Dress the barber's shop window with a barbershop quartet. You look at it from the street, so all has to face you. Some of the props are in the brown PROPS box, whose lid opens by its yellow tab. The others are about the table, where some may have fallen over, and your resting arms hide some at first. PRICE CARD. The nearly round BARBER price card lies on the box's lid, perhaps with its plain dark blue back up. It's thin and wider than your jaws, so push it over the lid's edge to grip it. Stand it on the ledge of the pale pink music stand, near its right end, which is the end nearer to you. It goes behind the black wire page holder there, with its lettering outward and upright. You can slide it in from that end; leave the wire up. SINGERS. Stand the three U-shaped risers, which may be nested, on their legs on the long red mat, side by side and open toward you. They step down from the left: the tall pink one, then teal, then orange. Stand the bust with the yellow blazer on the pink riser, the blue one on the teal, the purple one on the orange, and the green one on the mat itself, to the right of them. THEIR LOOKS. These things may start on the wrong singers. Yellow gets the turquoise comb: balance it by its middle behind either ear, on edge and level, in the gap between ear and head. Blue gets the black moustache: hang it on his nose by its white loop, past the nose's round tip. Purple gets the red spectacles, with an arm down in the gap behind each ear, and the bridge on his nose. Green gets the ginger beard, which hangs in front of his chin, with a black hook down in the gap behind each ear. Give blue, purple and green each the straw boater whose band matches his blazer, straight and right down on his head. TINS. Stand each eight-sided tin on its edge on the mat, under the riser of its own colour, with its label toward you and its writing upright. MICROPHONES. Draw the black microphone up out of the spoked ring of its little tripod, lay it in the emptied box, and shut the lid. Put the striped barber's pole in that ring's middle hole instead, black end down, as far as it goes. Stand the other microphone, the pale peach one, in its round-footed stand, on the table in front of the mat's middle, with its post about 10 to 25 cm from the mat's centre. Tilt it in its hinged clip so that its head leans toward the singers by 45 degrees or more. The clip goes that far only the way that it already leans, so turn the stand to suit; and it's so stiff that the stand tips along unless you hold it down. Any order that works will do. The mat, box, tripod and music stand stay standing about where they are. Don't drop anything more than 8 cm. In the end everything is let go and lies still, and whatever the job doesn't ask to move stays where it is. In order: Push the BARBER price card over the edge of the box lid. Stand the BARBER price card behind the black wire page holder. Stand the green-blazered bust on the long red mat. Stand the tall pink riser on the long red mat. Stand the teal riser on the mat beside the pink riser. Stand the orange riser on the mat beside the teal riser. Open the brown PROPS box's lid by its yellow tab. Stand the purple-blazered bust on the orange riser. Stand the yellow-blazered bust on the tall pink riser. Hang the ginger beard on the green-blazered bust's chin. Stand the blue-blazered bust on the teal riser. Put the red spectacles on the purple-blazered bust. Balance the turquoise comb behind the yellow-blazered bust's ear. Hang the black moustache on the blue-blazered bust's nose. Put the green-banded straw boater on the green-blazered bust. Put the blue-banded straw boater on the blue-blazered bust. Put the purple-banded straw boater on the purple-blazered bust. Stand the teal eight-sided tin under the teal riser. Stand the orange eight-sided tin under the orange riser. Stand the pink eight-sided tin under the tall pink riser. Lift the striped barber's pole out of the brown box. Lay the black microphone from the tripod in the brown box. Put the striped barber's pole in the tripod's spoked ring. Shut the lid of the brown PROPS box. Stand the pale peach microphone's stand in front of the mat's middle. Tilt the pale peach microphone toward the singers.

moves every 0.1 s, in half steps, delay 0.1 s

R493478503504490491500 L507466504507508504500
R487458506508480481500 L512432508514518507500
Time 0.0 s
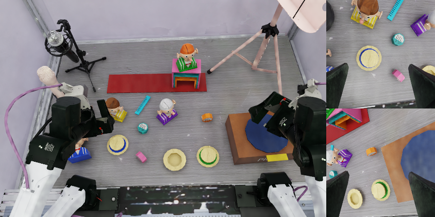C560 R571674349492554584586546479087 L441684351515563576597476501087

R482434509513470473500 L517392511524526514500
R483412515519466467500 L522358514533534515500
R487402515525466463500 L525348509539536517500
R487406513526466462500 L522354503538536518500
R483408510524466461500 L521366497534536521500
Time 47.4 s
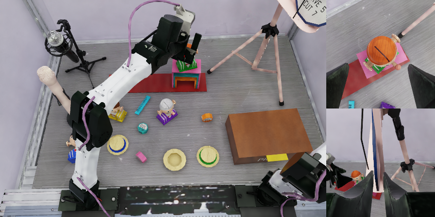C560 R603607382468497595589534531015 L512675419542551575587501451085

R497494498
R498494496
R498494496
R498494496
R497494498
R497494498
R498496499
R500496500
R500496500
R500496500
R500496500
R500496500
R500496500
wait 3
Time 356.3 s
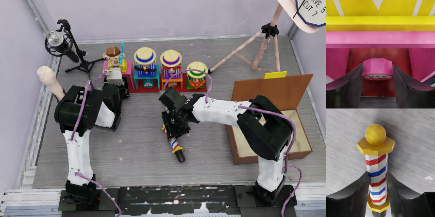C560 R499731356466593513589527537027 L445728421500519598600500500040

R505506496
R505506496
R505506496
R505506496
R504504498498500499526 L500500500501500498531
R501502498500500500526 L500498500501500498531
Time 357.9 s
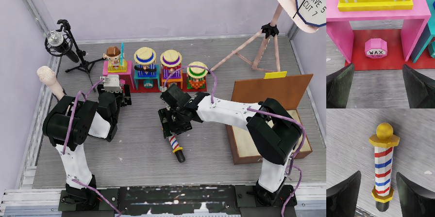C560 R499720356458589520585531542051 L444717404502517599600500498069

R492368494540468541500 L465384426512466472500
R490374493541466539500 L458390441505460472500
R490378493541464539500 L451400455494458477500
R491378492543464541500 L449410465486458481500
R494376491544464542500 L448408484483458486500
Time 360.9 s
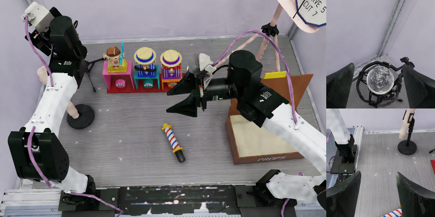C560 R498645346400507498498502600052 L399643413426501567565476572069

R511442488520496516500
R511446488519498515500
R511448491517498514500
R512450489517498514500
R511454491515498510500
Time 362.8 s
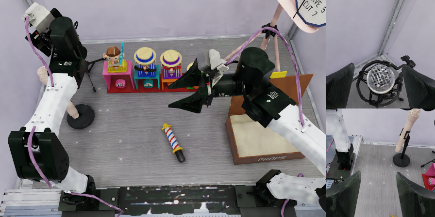C560 R499636345400500496496491600052 L399644413426501567565476572069

R500506500
R500506500
R500504500
hold
hold
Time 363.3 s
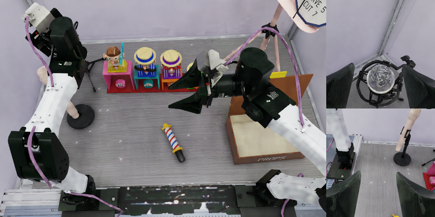C560 R499637345400501496496493600052 L399644413426501567565476572069

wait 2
L503518509500500500510
L506534516500500500510
L507542522498500499508
L508550524
L507548526
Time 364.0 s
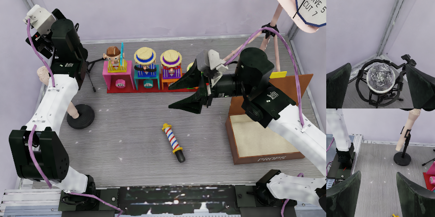C560 R499637345400501496496493600052 L399646414426500567565476572079

L504548522
L504542519
L503536517
L503534517
L502534516
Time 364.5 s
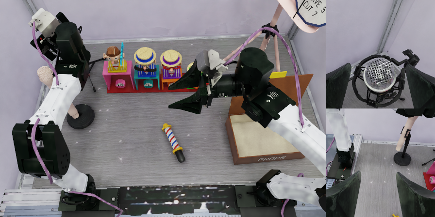C560 R499637345400501496496493600052 L399651416426501567565476572079

L502536516
L503534514
L504528512
L503524509
L503520509
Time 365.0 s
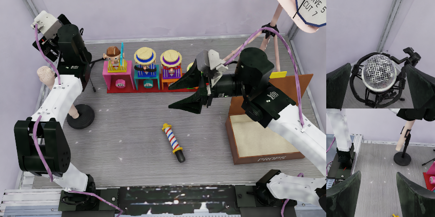C560 R499637345400501496496493600052 L400653417426500567565476572079

L503522509
L502520508
L502516504
L502506501
hold
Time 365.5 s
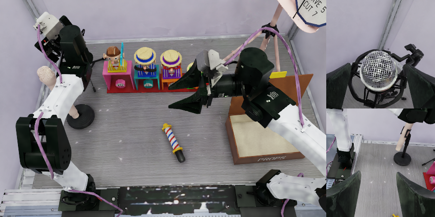C560 R499637345400501496496493600052 L399657418426502567565478573079

L503496499
L503496499
L503496499
L503496499
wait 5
L500498500500498500460
L500496500500500500460
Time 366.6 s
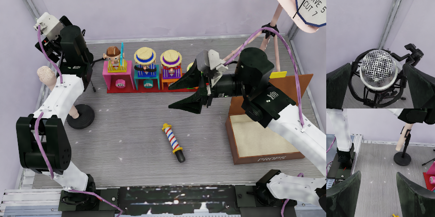C560 R499637345400501496496493600052 L400656418426502567565477573069

L500496500500500500460
L498498499500500500460
L498498499500500500460
L498498499500500500460
hold
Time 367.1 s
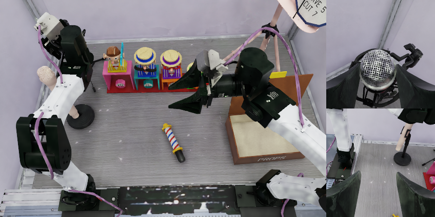C560 R499637345400501496496493600052 L400656418425502567565477573049

hold
L499462487503500499490
L499426473506500499490
L498416470
L498408467507500500490
L500414468507500500490
L500432471
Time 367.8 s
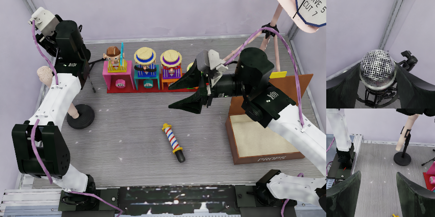C560 R499637345400501496496493600052 L400648415425501567564476573049

L500430468500498500490
L500420461497498501490
L501404455
L500396450
L501400448
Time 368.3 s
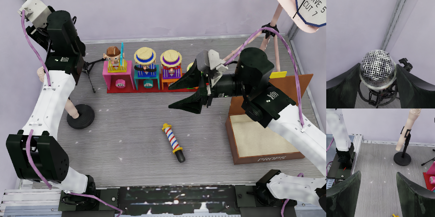C560 R499637345400501496496493600052 L400635410425502566564477573049

L500408450
L502434468493496500490
L504454483486496503490
L502454482486496503490
L501456481486498503490
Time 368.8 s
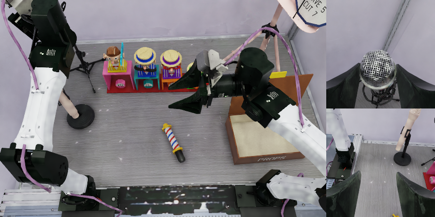C560 R499637345400501496496493600052 L400620404425501566564476573049

L500452476486498503490
L500440468489498502490
L497442479497500501490
L494450494504502501490
L495478504
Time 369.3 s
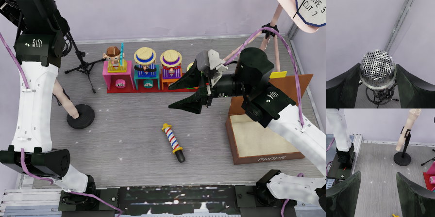C560 R499637345400501496496493600052 L400607400424502565563476574049

L497494512
L499502512
L501498510
L500496507
L500494507
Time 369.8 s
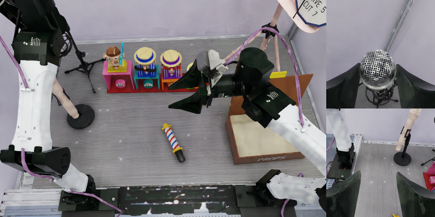C560 R499637345400501496496493600052 L400606400424502565563476574049

L498494506
L499496504
hold
hold
hold
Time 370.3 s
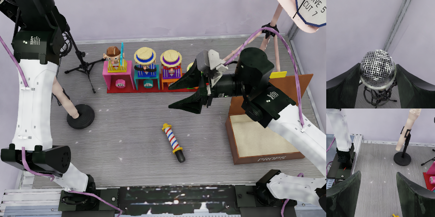C560 R499637345400501496496493600052 L400606401425501566564476573049

L524498485498514503490
L551496471496530507490
L575498456496544509490
L588492441497552512490
L594488438498556511490
L594490445498556513490
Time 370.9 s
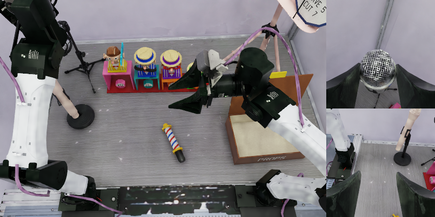C560 R499637345400501496496493600052 L410605393441500581579481558049

L596506454494556513490
L599524460489558517490
L601528461487558515490
L600528459487558515490
L601528454489558517490
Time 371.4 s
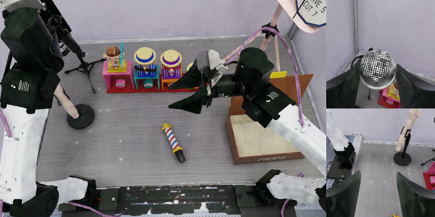C560 R499637345400501496496493600052 L426603384470499596595488529049

L598530450489558517490
L598534450489558517490
L598532450490556515490
L597536452490556515490
L597538452489556517490
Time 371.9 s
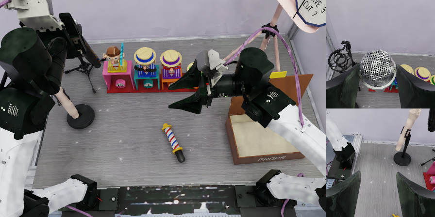C560 R499637345400501496496493600052 L441605374501501600600495499049

L570534467491540513490
L571534466491540513490
L574534461491542513490
L563530467493536510490
L567532461493540510490
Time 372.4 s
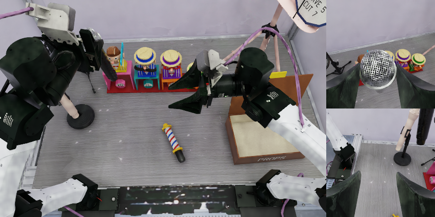C560 R499637345400501496496493600052 L455608367528506596596501472049

L568530456495542511490
L558528464494534508490
L568532459493540510490
L571534459495540511490
L562532465495536511490
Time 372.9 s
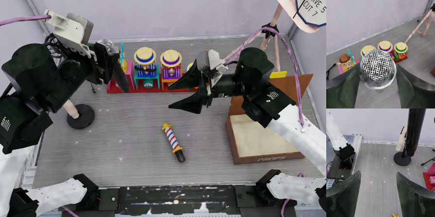C560 R499637345400501496496493600052 L466611360550511586586504450049

L567534461495538511490
L567536461495540511490
L561534466494534508490
L562536465493536510490
L557536469493532510490
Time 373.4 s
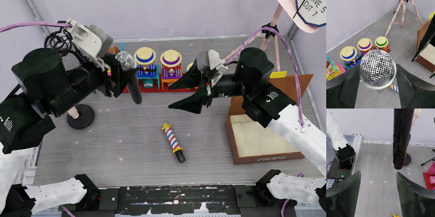C560 R499637345400501496496493600052 L475614353565514574574507433049

L556532467496532509490
L552530470497528508490
L536524478498520506490
L531522482497516505490
L529522486497514505490
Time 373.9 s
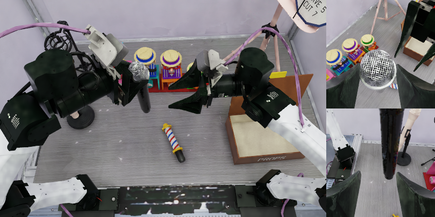C560 R499637345400501496496493600052 L483617348575518563563508423049

L530522484497516505490
L530520484498516503490
L527520485498516503490
L528520483498514503490
L529520486498514503490
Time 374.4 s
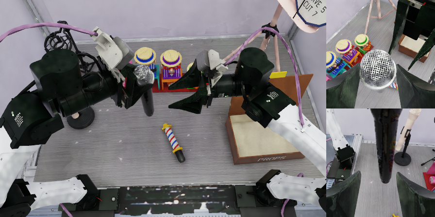C560 R499637345400501496496493600052 L485618347579520558558508419049

L524520490498510503490
L518518495498508503490
L515518496498506503490
L512516496
L512516496
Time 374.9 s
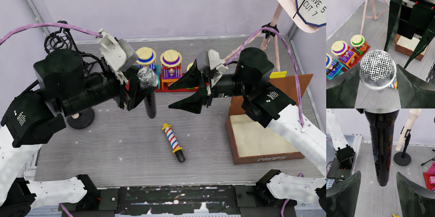C560 R499637345400501496496493600052 L487619345581521555555508417049

L511512498
L508508498
L504500501
hold
L500494500
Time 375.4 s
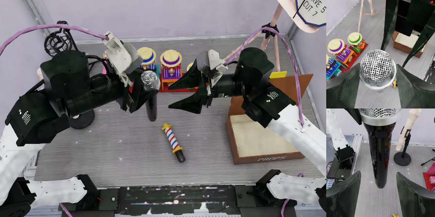C560 R499637345400501496496493600052 L489621345581523553553508416049

L500494500
L500494500
L500494500
L500494500
L500494500
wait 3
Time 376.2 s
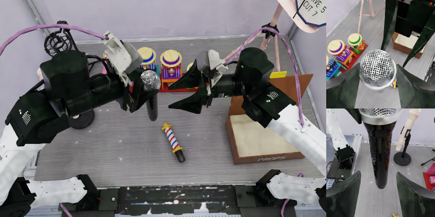C560 R499637345400501496496493600052 L489621345582523553553508416049

R478490504504504505520
R459480511509506508520
R459480514509508508515
R454478510509506508500
R460470509509508511500
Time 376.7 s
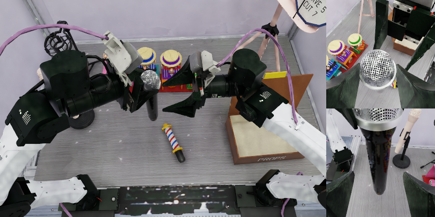C560 R495638346400500497497491600071 L489621345582523553553508416049

R468464505511506512500
R467468502511504509500
R472470503509504508500
R474472502507504507500
R481482499504502505500
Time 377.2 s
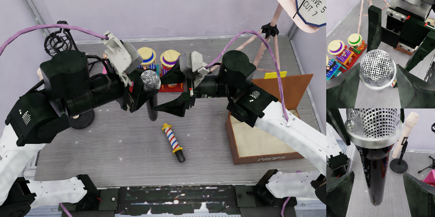C560 R489637346400498498498489599071 L489621345582523553553508416049

R487488498
R489490495502500501500
R490494493
R488502492498498499500
R490502493
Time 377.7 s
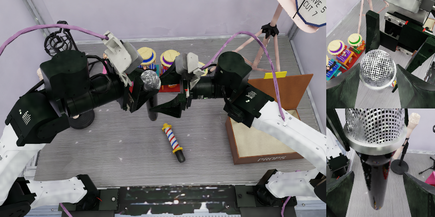C560 R487638346400498497498489599071 L489621345582523553553508416049

R492502494
R493500496
R495498497
R495498497
R495498497
R497498498
hold
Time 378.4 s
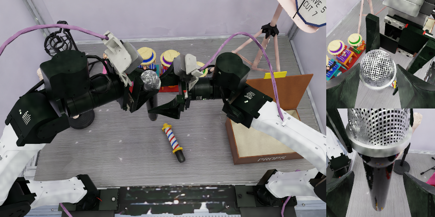C560 R486638345400498497497489599071 L489621345582523553553508416049

hold
hold
hold
hold
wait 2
R500498500500498500460
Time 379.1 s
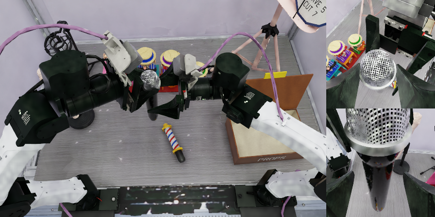C560 R486638345400498497497489599071 L489620345582522553553508416049

R500498500500498500460
R500498500500498500460
R501496498500498500466
R501494498502498501468
R501496498502498501469
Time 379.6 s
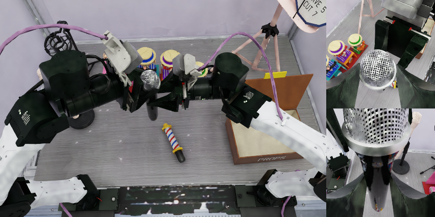C560 R486639345400499497498490599032 L489620345582522553553508416049

R501496498500500500469
hold
hold
hold
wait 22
L500504500500500500531
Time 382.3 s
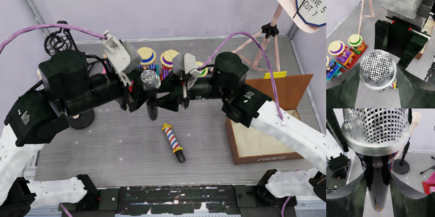C560 R486638345400499497498490599032 L489620345582522553553508416049

L500504500500500500531
L500504500500500500529
hold
L502504501
L502504501
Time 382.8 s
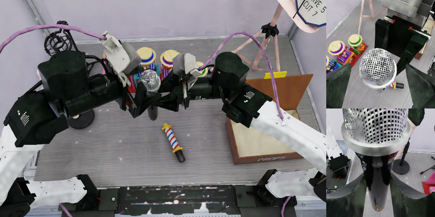C560 R486638345400499497498490599032 L489620345582522553553508416079

hold
hold
hold
R524514511
R549528521
R563538525
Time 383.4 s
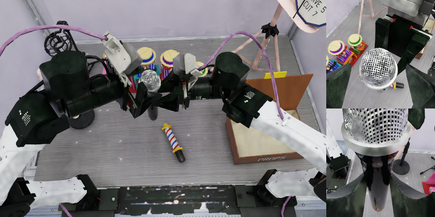C560 R488638346400498497498489599032 L489621345582522553553508416079

R573556525501502488490
R569562515502498479490
R559560506502496475490
R564572502501498467490 L504526505488494497500
R569578498500498461490 L509554511474486495500
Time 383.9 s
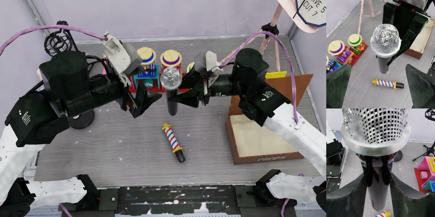C560 R501644350400506502501488599032 L489621345582522553553508416079

R553560497500498468490 L509552508474488495500
R559556494502498468490 L512560515468482493500
R563560489502496465490 L511562519466480489500
R554552491501496469490 L509554518471482490500
R564556490501498467490 L510560517466480489500
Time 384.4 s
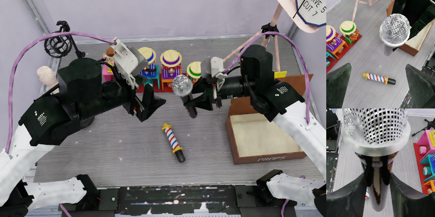C560 R512652352403525506502486599032 L491635346577531555560493420079

R568564488498498463490 L510556517467478485500
R564562490497498464490 L509552516470480487500
R573566496498500460490 L508560517467478488500
R575576495497500457490 L508558520467478488500
R573574496496502459490 L508552520470478487500
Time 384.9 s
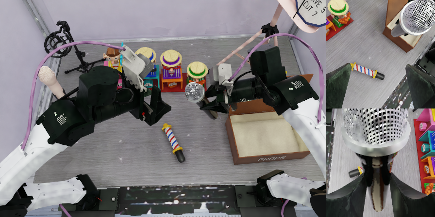C560 R522658351409541508501483599032 L493646347574538555565478428079

R578576495495502458490 L508560520467476488500
R582574492496502456490 L510562521466476487500
R575566495496500459490 L510560521469478489500
R578568495496500456490 L509566523466476489500
R581568494496500456490 L512568522465478491500
